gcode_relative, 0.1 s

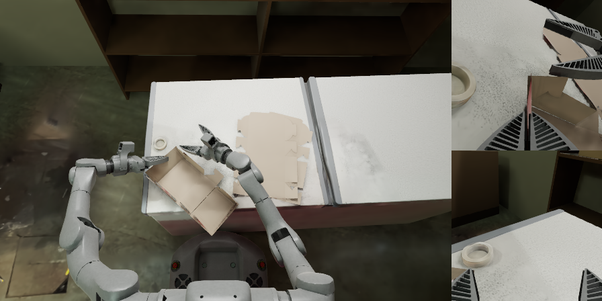R 664 122 93, 60 66 -45, 76 -64 8, 119. L 573 239 53, 32 -81 -49, -53 -58 62, 3. Camera 68 -1 1304, 40 -3 -92, -2 -100 2

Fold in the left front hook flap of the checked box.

T1 G91 G1 X-0.4 Y-0.1 Z0.3 A0.0 B0.0 C0.0 S119.7
T2 G91 G1 X0.0 Y0.0 Z0.0 A0.0 B0.0 C0.0 S0.0
